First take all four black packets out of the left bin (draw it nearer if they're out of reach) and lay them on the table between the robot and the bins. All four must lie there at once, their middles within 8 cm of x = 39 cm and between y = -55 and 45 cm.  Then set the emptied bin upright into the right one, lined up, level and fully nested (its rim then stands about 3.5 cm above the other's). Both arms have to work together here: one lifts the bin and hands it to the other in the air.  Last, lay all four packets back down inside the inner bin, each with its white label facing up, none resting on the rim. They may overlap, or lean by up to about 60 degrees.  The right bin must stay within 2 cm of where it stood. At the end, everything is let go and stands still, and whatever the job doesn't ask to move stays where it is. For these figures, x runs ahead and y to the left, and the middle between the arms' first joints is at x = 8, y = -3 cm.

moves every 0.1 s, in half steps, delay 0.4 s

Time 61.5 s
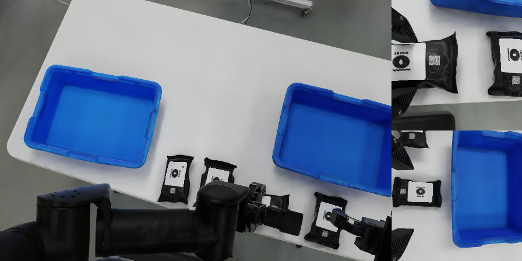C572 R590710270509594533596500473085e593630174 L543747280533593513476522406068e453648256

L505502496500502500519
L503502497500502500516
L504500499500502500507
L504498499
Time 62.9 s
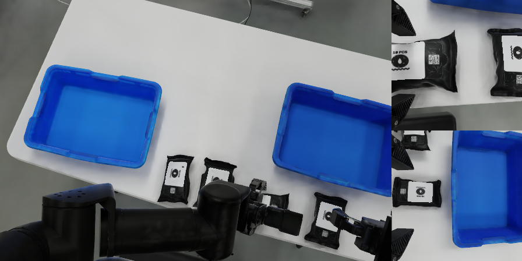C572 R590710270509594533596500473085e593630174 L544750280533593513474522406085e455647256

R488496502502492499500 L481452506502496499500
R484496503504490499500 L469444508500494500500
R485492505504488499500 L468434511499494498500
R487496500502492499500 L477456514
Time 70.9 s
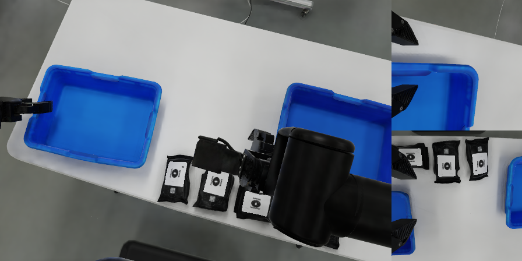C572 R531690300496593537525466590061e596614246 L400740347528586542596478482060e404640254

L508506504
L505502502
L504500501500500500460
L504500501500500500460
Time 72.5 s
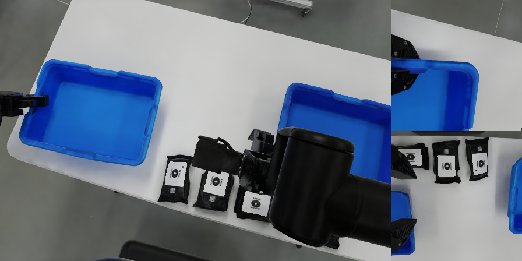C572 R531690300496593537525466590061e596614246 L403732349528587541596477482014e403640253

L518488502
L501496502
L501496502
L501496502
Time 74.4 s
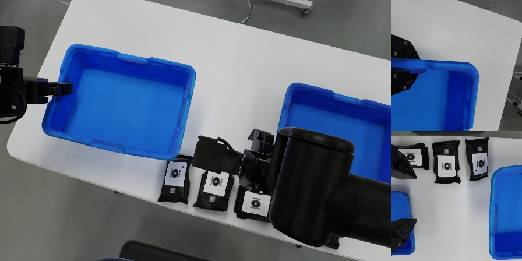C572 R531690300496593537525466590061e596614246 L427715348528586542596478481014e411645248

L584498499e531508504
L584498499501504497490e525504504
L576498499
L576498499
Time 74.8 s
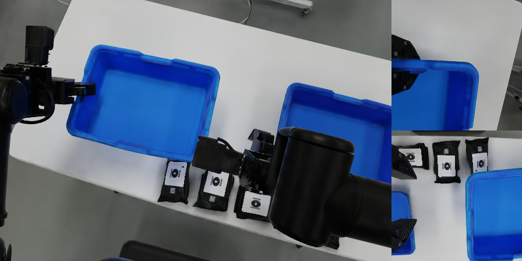C572 R531690300496593537525466590061e596614246 L441715348529587541595478480014e419648248

L584498499
L582498499499504498490e532502508
L584498499e525500511
L576498499
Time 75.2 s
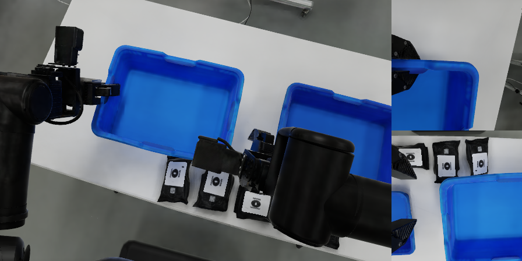C572 R531690300496593537525466590061e596614246 L456715348530586541595478479014e425650249

L578500499
L583498497
L584498499501504497490e527498512
L584496499e518496515
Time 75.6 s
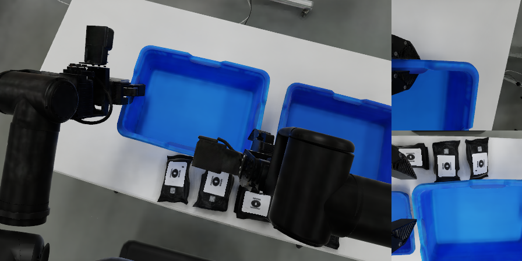C572 R531690300496593537525466590061e596614246 L470714347530586540595477478014e432650251

L569500498
L559500499
L556498498
L535498498e496496514
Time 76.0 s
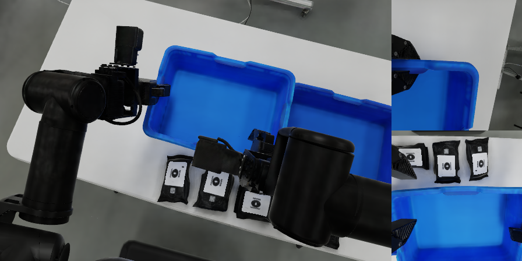C572 R531690300496593537525466590061e596614246 L485714347531586540594476477014e440650252

L527498499e485496518
L515504501501502502490
L520502502
L523498500
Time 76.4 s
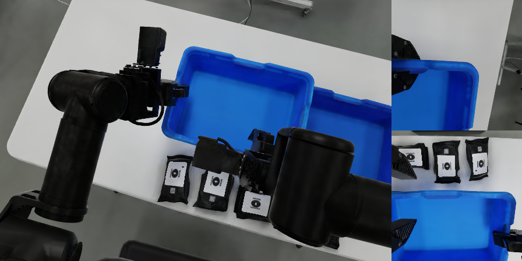C572 R531690300496593537525466590061e596614246 L496714347532586540594476476014e444650253

L523498500e493494515
L523500499e485494518
L513504500
L511502501499502503490
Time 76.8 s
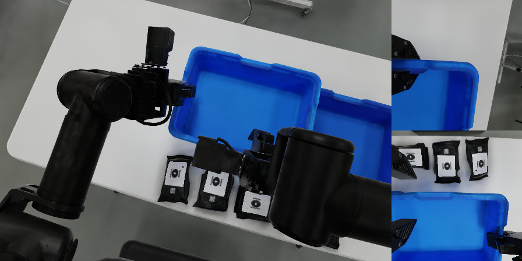C572 R531690300496593537525466590061e596614246 L499714347532586540594476475014e442649255

L511500501
L511498501e492498507
L508500497e491498503
hold
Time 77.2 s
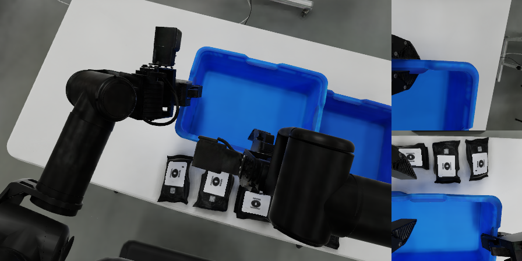C572 R531690300496593537525466590061e596614246 L502714347532586540594476475014e441648257

hold
hold
hold
hold
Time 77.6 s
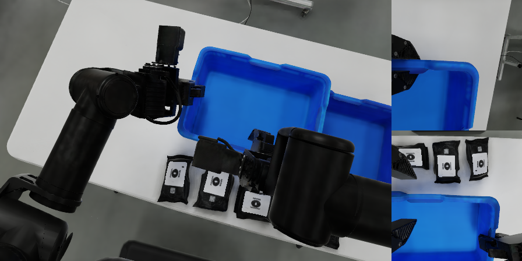C572 R531690300496593537525466590061e596614246 L504714346533586539594476475014e440648258

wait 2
R497524510
R494548521498498501500
R498558520
R503548520
R500538513
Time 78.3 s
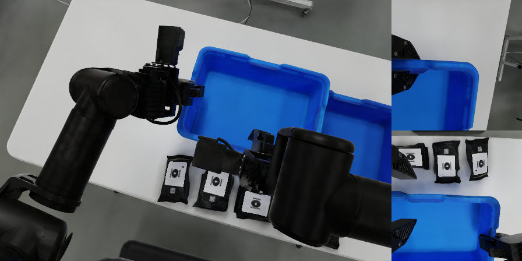C572 R530691300495593537525465590061e595614246 L504714347532586539594476475014e440648259

R500522506
R501520504e496490512
R500520506e494490515
R506518513
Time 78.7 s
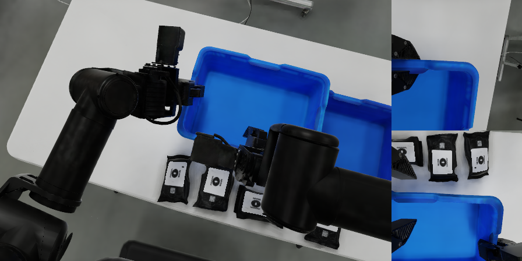C572 R529700304495593536525466591061e594614248 L504714347532586539594476475014e440648259

R501514510
R499516504
R499516504
R501516502
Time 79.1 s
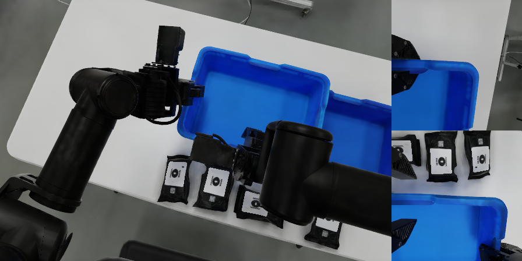C572 R529704306495593536525467591061e593614249 L504714347532586539594476475014e440648259

R500514500
R499508498e496494508
R499504496e498494507
R503500503500500500460
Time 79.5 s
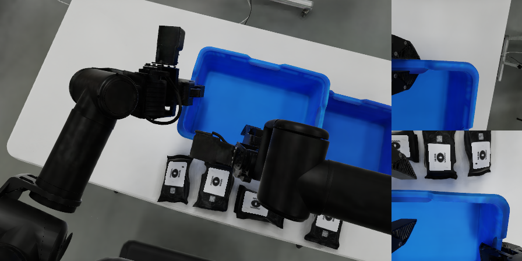C572 R529707307495593536525466591061e592614250 L504714347532586539594476475014e440648259

R501500504500500500460
R503500501500500500460
R502500499500500500467
R502500499500500500478
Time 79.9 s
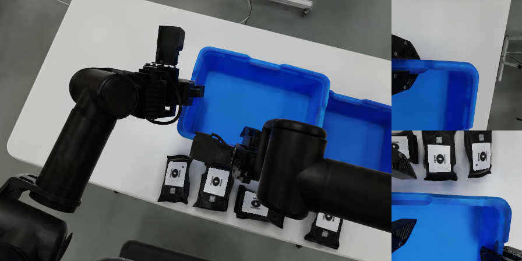C572 R529708307495593535525467591056e591613251 L504714347532586539594476475014e440648259

R501500502502500499486
R501500502502500499486
R501500502500500500486 L499500498500500500540
L499500498500500500540
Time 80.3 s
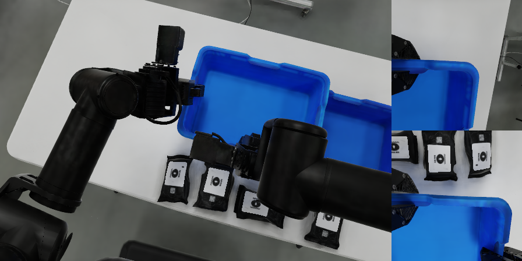C572 R529709307495593535525467591015e591613251 L504714347532586539594476475014e440648259

L500500500500500500540
L496502501501500502522e486498507
L488476489501500502509e474500498
L470452481
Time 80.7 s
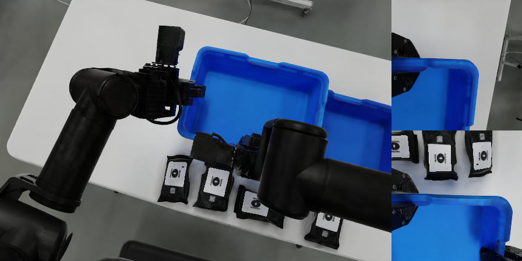C572 R529709307495593535525467591015e591613251 L504714347532586539594476475028e440648259

L471436476
L479460482
L485458482e470500493
L482448472e464500493
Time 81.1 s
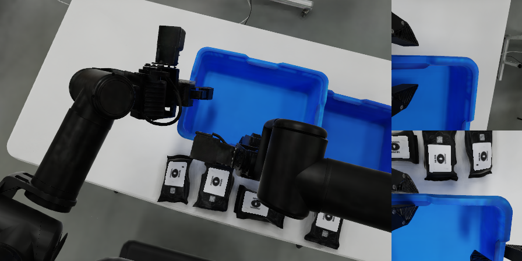C572 R529709307495593535525467591015e591613251 L503710345532586539594477474058e438648258

L468440475
Re499490509 L479460482
R526502495e518480498 L482482489502498499500e462498494
R554502492 L477494489503498501500e443494494
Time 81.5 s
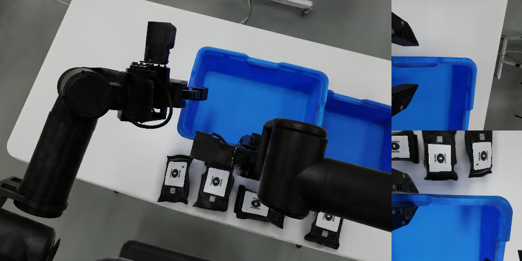C572 R529709307495593535525467591015e591613251 L500700340533586539594476475058e435649255

R573506486 L462500488504500505500
R568506483 L467498484503500503500
R568504483 L470496485505500502500
R568504483501502497490 L468496486e447490486
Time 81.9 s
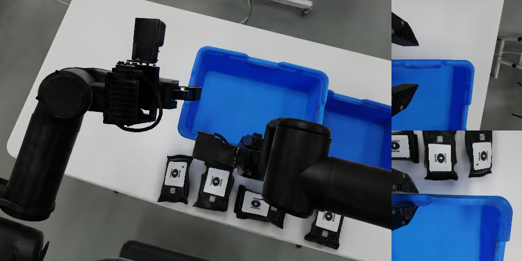C572 R532709307494593536524467591015e593611250 L496692337533585540594476475058e430649254

R568506483 L466496486503498503500e446488489
R566506482 L463500485504498505500
R570506482 L471498483503500503500
R571506484 L470498485503498503500
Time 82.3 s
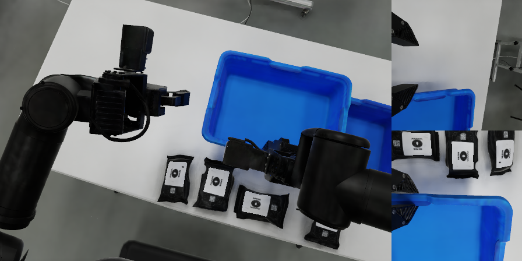C572 R545710305495593536524466591015e602606244 L490691334532585543594478474058e422649251

R568506483 L468496488505498502500
R571506484 L468496486
R571506484 L467496484503498503500
R573506486 L468496486
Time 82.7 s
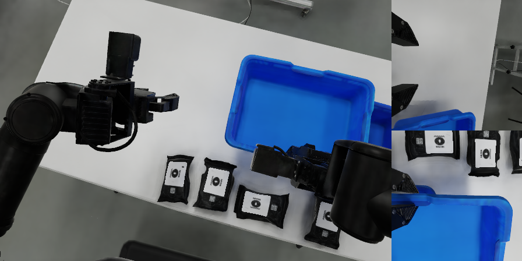C572 R558710302495593536524466591015e609602237 L484690332529584546595481474058e415647248

R567506486e521492455 L472496486503500501500
R557506487e516496461 L475496489503500501500
R542506486 L480498490503498503500
R524506490 L487500494
